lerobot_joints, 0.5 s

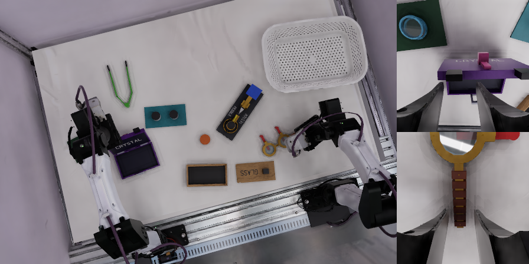R joints -4 83 40 -42 -24 -109, 241 -285 24, 11 38 -92, 95 23 21, 27. L joints 8 104 91 -60 1 2, 368 356 132, 28 0 -96, 11 -99 3, 40. Camera 219 108 1322, 8 -2 -100, -26 -97 0
{"right_j1.pos": -3.8, "right_j2.pos": 82.5, "right_j3.pos": 39.8, "right_j4.pos": -42.3, "right_j5.pos": -23.7, "right_j6.pos": -108.9, "right_grip.pos": 32, "left_j1.pos": 7.7, "left_j2.pos": 104.5, "left_j3.pos": 90.9, "left_j4.pos": -60.4, "left_j5.pos": 0.9, "left_j6.pos": 1.5, "left_grip.pos": 46}

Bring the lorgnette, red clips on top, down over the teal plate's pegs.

{"right_j1.pos": -3.6, "right_j2.pos": 83.1, "right_j3.pos": 39.7, "right_j4.pos": -42.0, "right_j5.pos": -23.1, "right_j6.pos": -108.6, "right_grip.pos": 0, "left_j1.pos": 7.9, "left_j2.pos": 100.6, "left_j3.pos": 91.7, "left_j4.pos": -60.1, "left_j5.pos": -0.5, "left_j6.pos": 2.3, "left_grip.pos": 47}
